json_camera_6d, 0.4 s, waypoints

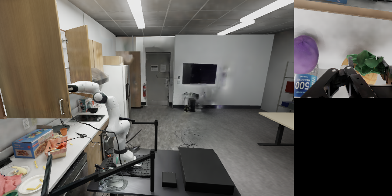R -1045 17 1258, -71 70 10, 12 26 -96, 43. Camera 887, 0 -97 -23
{"arm": {"position": [-1.045, 0.017, 1.258], "rotation": [0.698, 0.663, 0.270, 0.120, 0.264, -0.957], "gripper": 0.043}}

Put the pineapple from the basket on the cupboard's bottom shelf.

{"arm": {"position": [-1.065, 0.024, 1.268], "rotation": [0.691, 0.682, 0.237, 0.101, 0.233, -0.967], "gripper": 0.003}}
